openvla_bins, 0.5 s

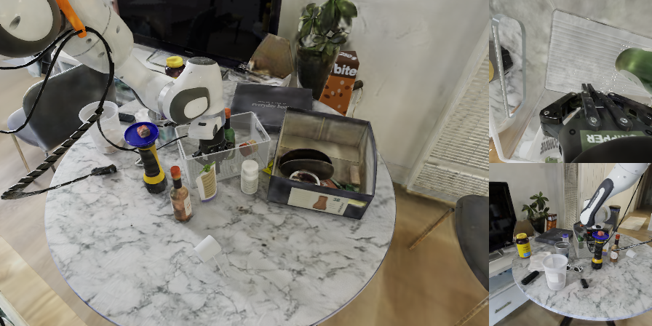R -89 20 1000, 3 77 63, 84 -37 41, 7. Camera 742, 2 -71 -70

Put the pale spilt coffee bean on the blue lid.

127 128 131 134 126 131 55
